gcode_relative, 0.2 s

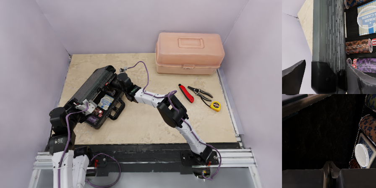R 409 256 156, 50 84 -19, -10 -16 -98, 0. L 243 331 203, 89 -11 -44, -40 -64 -65, 67. Camera -83 7 925, 47 0 -88, -1 -100 -1

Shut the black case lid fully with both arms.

T1 G91 G1 X-0.1 Y-0.3 Z0.5 A-0.1 B-0.2 C0.2 S0.0
T2 G91 G1 X0.5 Y0.4 Z-1.1 A-0.3 B0.1 C0.5 S66.0
